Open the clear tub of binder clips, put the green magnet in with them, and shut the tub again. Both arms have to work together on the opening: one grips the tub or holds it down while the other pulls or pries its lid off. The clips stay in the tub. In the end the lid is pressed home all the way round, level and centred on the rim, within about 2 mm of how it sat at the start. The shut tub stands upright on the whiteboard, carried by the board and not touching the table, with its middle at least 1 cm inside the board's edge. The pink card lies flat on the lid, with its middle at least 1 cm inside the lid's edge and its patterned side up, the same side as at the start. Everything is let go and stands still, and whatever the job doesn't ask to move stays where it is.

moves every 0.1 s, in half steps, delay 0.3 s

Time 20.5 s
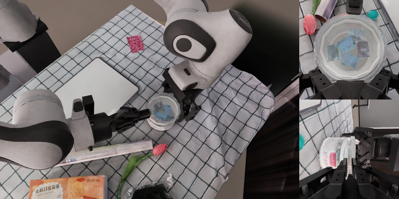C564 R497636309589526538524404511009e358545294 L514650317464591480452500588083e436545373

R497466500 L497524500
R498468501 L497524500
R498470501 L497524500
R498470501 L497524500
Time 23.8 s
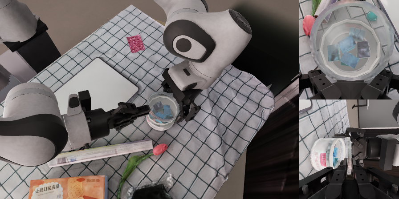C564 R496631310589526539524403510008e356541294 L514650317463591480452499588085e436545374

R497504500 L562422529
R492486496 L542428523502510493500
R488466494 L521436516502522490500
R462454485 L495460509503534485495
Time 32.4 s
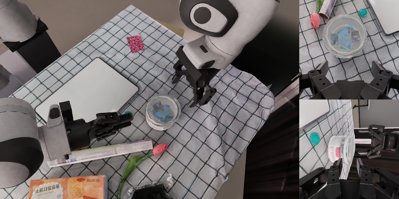C564 R484634304588527538525404510030e352534289 L522637324465592483454499589085e438545377

L501504492
L500504497
hold
hold
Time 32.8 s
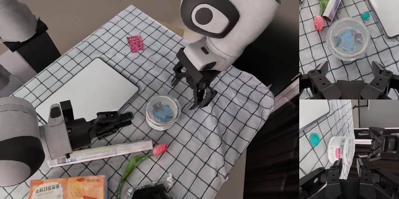C564 R484634305588527539524404511030e352534289 L522637322463591480452500588085e438546377

hold
hold
hold
hold
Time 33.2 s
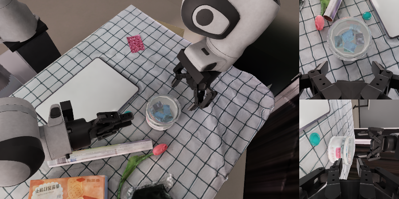C564 R484635304588527538524404511030e352534289 L522637321463591480452500588085e438547377

hold
L501506502500500500484
L504516505500500500484
L508524506500502500471
L509530508500502503481
L505526503500502500471
L504520499500502500478
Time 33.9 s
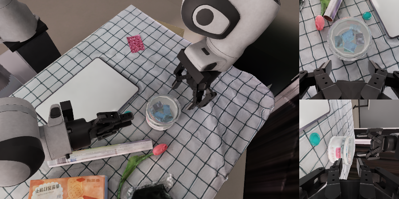C564 R484635304588527538524404511030e352534289 L522638322463591480452500588069e439548377

L499512496499502498488
L496506493
L495504491
L494504492
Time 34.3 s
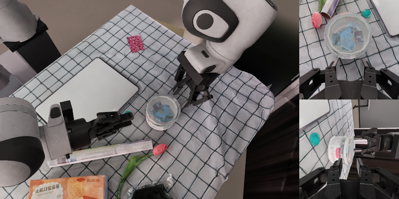C564 R484635304588527538524404511030e352534289 L522641322461590480452499588040e439550377

R512510506 L491504492
R523520509 L489504493
R534530513501502502506 L491504495
R541540516501502502506 L493502498
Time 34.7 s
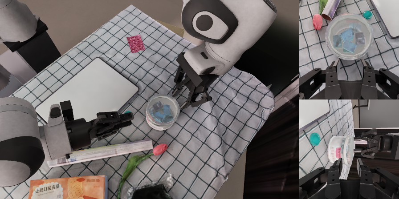C564 R484635304588527538524404511030e352535289 L521641321461590479452499588040e439550377

R541536513 L494500499
R539530510 L494498499
R537520504 L503498503
R535512502 L510500510
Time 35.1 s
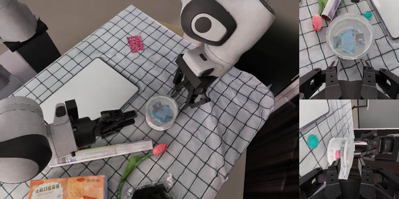C564 R488637307588525539524403510036e354538290 L521642321461590479452499588040e439550377

R535510502 L515502516
R534510503 L521508519
R533512506 L518510519
R532514508 L514512517
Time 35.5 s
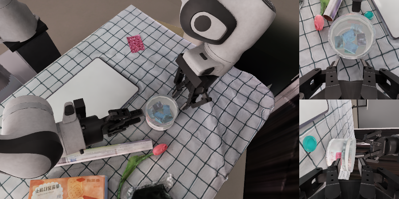C564 R492638308589525539523403509036e356542292 L522640320463590479452501588040e439549377

R524514504 L509516514
R517514499 L503518510
R510514497 L502518509
R508514494 L500518510
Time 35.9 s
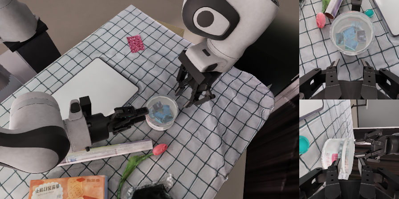C564 R495638310589525538523403509036e358545293 L524639321464591478451502587040e439549378

R506514495495498504488 L505516509
R506512498495498504488 L506510508
R504510499497498503491 L507502505
R504506502 L505496503
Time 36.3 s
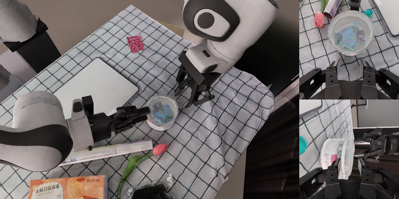C564 R496638310589525538524403509033e358546294 L523641322462590479452500587040e440551378

R501504502 L501494502
L500496500
L498498501
hold
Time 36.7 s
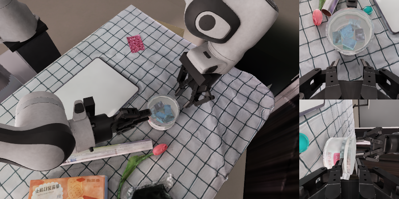C564 R497639309589526538524404510024e358547294 L524642322462590479452501588040e440554378

hold
hold
R500496500500500500488
R500496500500500500488
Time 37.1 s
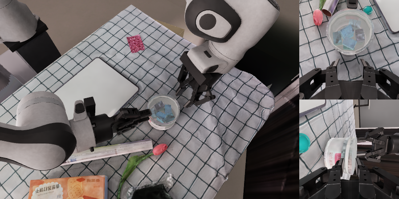C564 R497640310588527538525404510024e359547294 L524641323463590479452500588040e440554378

R500496500500500500491
hold
hold
hold
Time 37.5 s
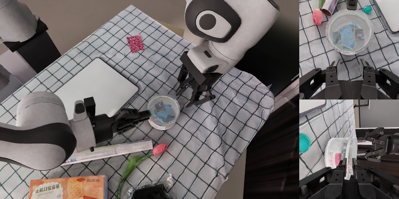C564 R497640310588527538525404510012e359547294 L524641323463590479453500588040e440554378

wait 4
R500498500500500500488
R500498500500500500488
R500498500500500500490
R498500501500500500491
R498500501500500500491
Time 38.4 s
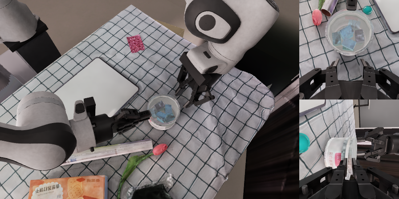C564 R497640310588527538525404510009e359547294 L524642323462590480453500588040e440553378

hold
hold
hold
hold
hold
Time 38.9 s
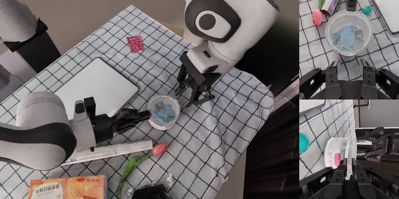C564 R497640310588527538525404510009e359547294 L524641323462590480453500588040e440553378

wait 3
R497494500
R497488500
R497488500
R497482500
R497480500
R496484501
R494484499
R493482501
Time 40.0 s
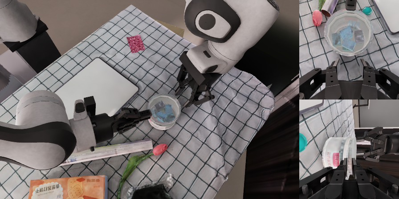C564 R498638309589526538524404511009e358547294 L524641323462590480453500588040e440553378

R493486501
R493490501
R493494501
R493498501
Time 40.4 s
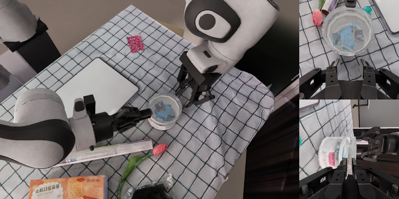C564 R498636309589526538524404511009e358545295 L524641323462590480453500588040e440553378

R493500501
R493500501
R494498499
R497496497
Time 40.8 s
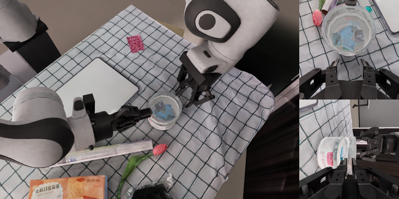C564 R497635310589527538524404511009e358545295 L524641323462590480453500588040e440553378

R499496496
R500498497
hold
hold
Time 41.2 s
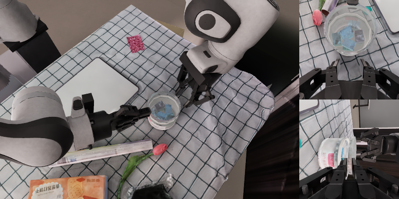C564 R497635310588527538525404510009e358544295 L524641323462590480453500588040e440553378

hold
hold
hold
hold
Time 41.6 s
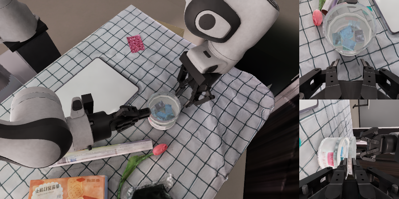C564 R497635310588527538525404510009e357543294 L524641323462590480452500588040e440553378

hold
R495486497
R489472493
R467460485
R448452478
R423456478 L496478498
R405460482499494498491 L491454495
R393470492497492497491 L479442494500508497500
R385478501497488497491 L467434494501518494500
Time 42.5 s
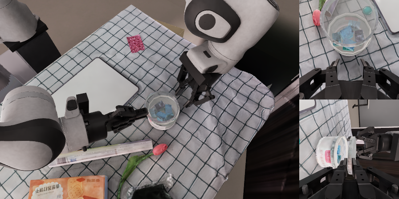C564 R493630307588527538526404509009e354537292 L524641323462590480452500588040e440552378

R413484507497490497491 L466448497501518494500
R412484510499490496491 L455466498500528490500
R411482508499488496491 L446484500500538487500
R431482507499490496491 L453496505500532490500
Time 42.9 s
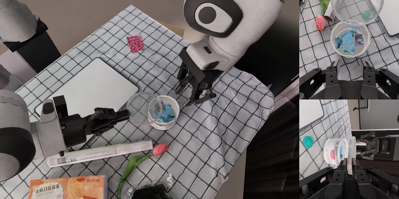C564 R479628305587528541526404510009e348528289 L522634321464591481456501590040e438547377

R423482504498492494491 L447496505498536488506
R417480503498490494491 L445494506497540487506
R433482503498492494491 L456492510498532488500
R426482501498492494491 L451488509498536488500
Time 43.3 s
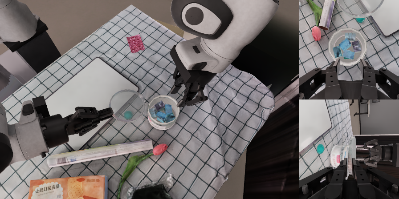C564 R469628306585528545526404511009e343521288 L517633319467593486470504595042e434538375

R419480502498490494491 L448488509499542486500
R436480501498492494491 L458490511498532488500
R428480500498492494491 L452490511498536488500
R422478499498492494491 L449490510499540486500
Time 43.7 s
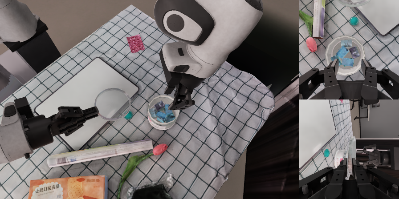C564 R458627307582528549525404512009e339516287 L512633318471595491488506599046e430530375

R438480499498494494491 L460490512498532488500
R429480498498492494491 L455490511498534488506
R422478499499492493491 L452490511499540486506
R439480498499494493491 L462490513498532488505
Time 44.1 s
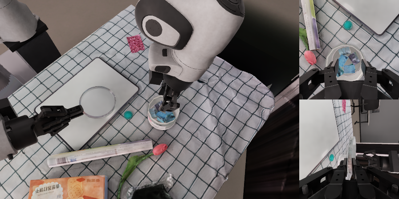C564 R448627308580529553525404513009e334512287 L506633317476597495506507600046e425524374

R431480494499494493491 L455490511497534487500
R425480494498492494491 L452490511499540486500
R428480494498492494491 L448490512499546483500
R437480492498494494491 L444490510498548481500
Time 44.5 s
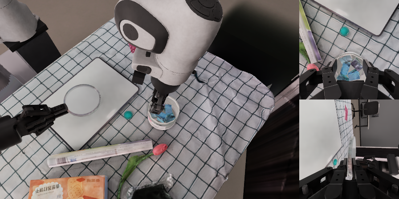C564 R437626309578528556525404514009e330508287 L500633316481598498522507597052e420518374

R460480492498496491491 L441490510498550481506
R481480492498498491491 L439488511498550481506
R495482491498500491491 L442504514499542483506
R502484490499502493491 L449514516500532487500
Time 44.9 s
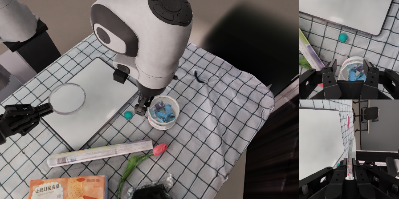C564 R427626309575529559525404515009e326505287 L493634315490600500545505589054e415512375

R504486489499502493491 L457522517500524490500
R504486489499502493491 L470522517499518493500
R504490489498502494491 L480520516499510496500
R504494492 L490516516500506497500
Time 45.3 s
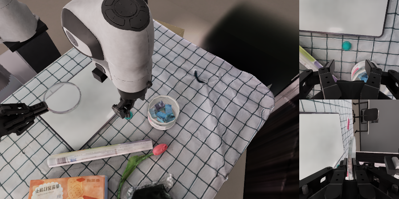C564 R426625310575528560524404515009e325504288 L485636314498600500561501579060e410508376

R503496497 L494512515
L497512513
R503500503 L499512511
R503502503 L499514508
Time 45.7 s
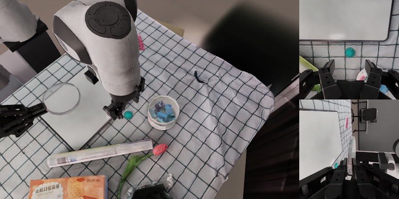C564 R426623308576526559521404516009e324504288 L481639314499600500565501576060e409507376

L500514510
L504512507
L508510509
L509506508
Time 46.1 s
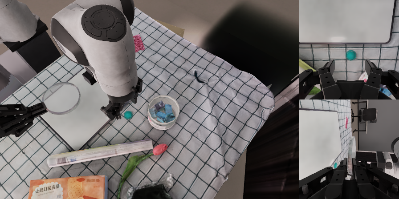C564 R427623308576526559521404516009e324503288 L479641314500600500565501576060e409507376

L512506508
L512504508
L512504508
L512506508
L511506507
L508504504
L506502501
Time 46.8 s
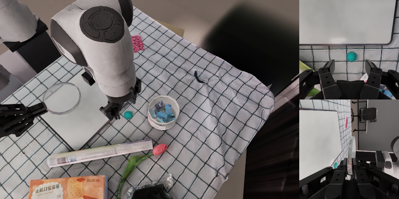C564 R427623308576526559521404516009e324503288 L479641315500600500565500576060e409507375

hold
L502500496
L502500496
hold
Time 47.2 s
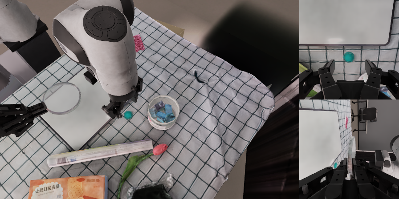C564 R427623308576526559521404516009e324503288 L480642316500600500565500576060e409508375

hold
hold
hold
hold
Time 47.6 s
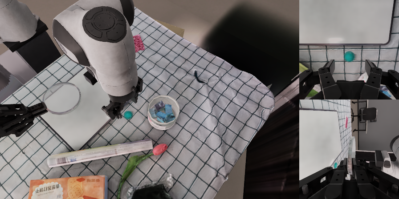C564 R427623308576526559521404516009e324503288 L480642315500600500565500576060e410508375

hold
L501522494
L502544490496500498500
L504558489
L505562491
L502550493
L505532493
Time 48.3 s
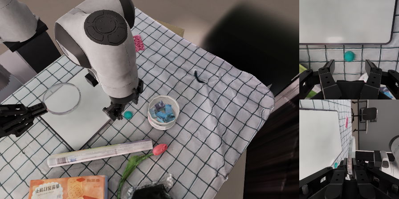C564 R427624308576527559521404516009e324503288 L481646315501600499565500576060e411510374

L505516493
L503508495
L502506496
L500506497
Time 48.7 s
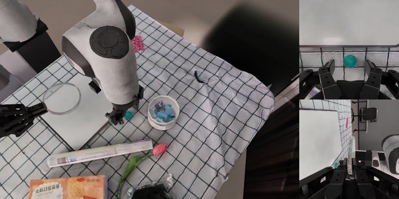C564 R427624308576527559521404516009e324503288 L481653314500600499565501576060e414513372

L500504497499500498486
L500504497499500498486
L500502497499500498489
hold
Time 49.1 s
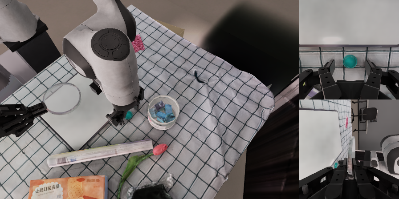C564 R427624308576527559521404516009e324503288 L481654314501600499565501576057e414514371

L497502497
hold
hold
hold
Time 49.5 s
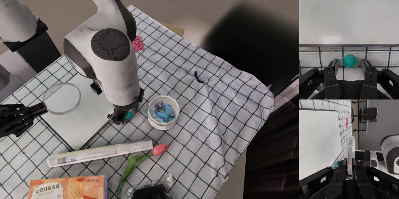C564 R427624308576527559521404516009e324503288 L481654314501600498565500576046e415514371

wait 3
L497502500500498500487
L497502500500498500487
L497502500500498500490
L491500502
L491500502
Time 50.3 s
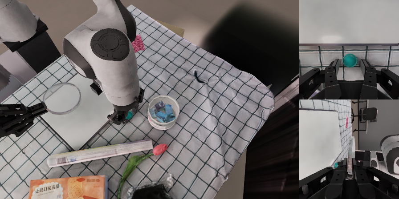C564 R427624308576527559521404516009e324503288 L482653314502600498565500576034e414514371

L491500502
L491500502
L491500502
L491500502
L491500502
L491500502500500503487
L491500502500500503487
L500500500500500500500
L500500500500500500504
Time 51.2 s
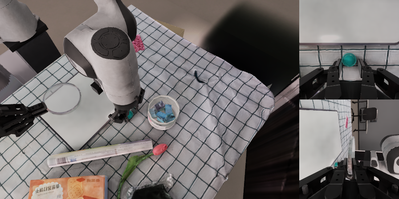C564 R427624308576527559521404516009e324503288 L482653314502600498565500576031e414514371

hold
hold
hold
L494500499500500500489
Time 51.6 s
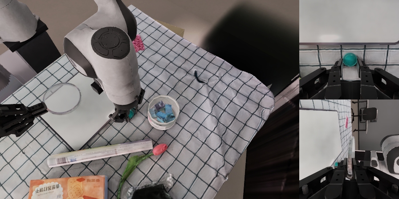C564 R427624308576527559521404516009e324503288 L482653314502600498565500576031e414514371

L489500499501498502489
L492474499501498502492
L496450501501498502493
L507412502501494502493
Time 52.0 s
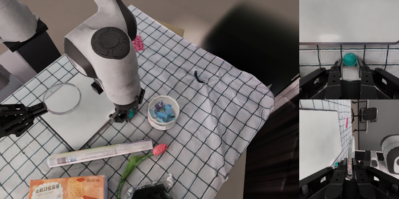C564 R427624308576527559521404516009e324504288 L482653314502600498565500576027e414514372

L517376505501488502493
L525384508503472503490
L529406510501458504490
L531440513502448506490
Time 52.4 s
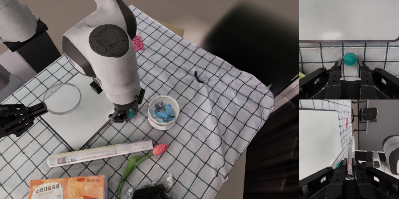C564 R427624308576527559521404516009e324504288 L483648313503600498565500576027e413512373

L533468512501444507490
L533482506501442507490
L534486501501440507490
L536486497501440507490
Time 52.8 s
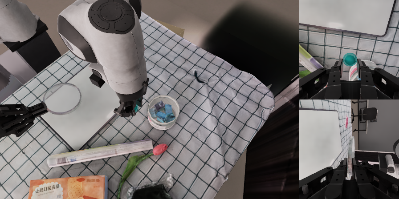C564 R427624308576527559521404516009e324504288 L489637314504600498547500588027e410508375

L536486494501440507490
L539486494501442507490
L541486493501442507490
L541486493501440507490
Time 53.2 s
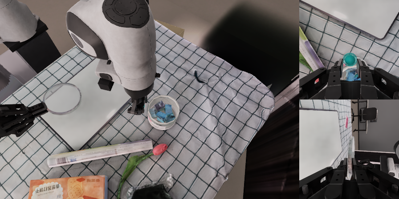C564 R427624308576527559521404516009e324504288 L494635315504600499521500598027e411510374

L541486493501440507490
L541486493501440507490
L538484492501444507490
L528486493501458507490
